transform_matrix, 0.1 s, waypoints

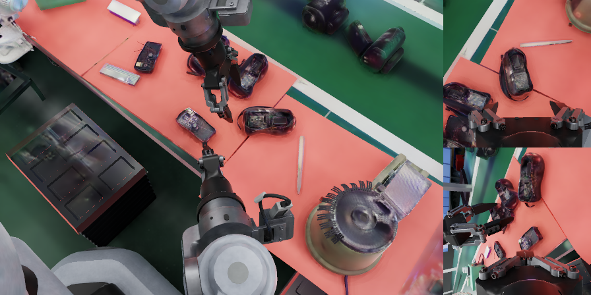R 385 -38 94, 55 65 -53, -34 -41 -85, 0. L 497 -13 90, 16 -28 -95, -88 -48 0, 88. Camera 160 -262 708, 35 30 -89, 64 -77 0
right matrix: 0.766 -0.339 0.546 0.385 -0.642 -0.409 0.648 -0.038 0.003 -0.848 -0.531 0.094; gripper: 0.000
left matrix: 0.456 -0.876 0.155 0.497 -0.830 -0.481 -0.283 -0.013 0.323 0.000 -0.947 0.090; gripper: 0.088

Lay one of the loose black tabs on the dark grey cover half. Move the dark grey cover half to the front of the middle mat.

right matrix: 0.764 -0.346 0.544 0.401 -0.645 -0.403 0.650 -0.012 -0.005 -0.847 -0.531 0.074
left matrix: 0.585 -0.783 0.210 0.519 -0.735 -0.622 -0.270 -0.047 0.342 0.003 -0.940 0.098
